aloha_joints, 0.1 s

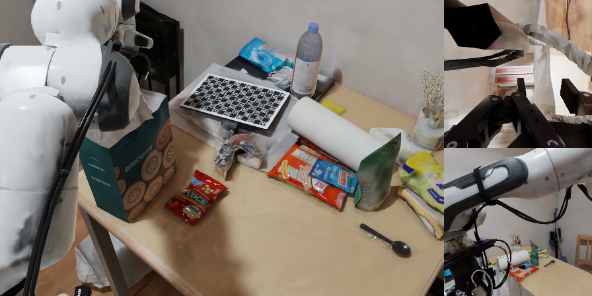R joints 31 44 11 -68 2 82 36, 453 408 236, -48 -20 -86, -13 98 -15, 44. Camera -8 -330 971, 54 44 -72, 64 -77 0
[0.545, 0.761, 0.188, -1.193, 0.037, 1.436, 0.629, 0.50]

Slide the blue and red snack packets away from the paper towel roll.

[0.544, 0.748, 0.189, -1.205, 0.041, 1.450, 0.632, 0.50]
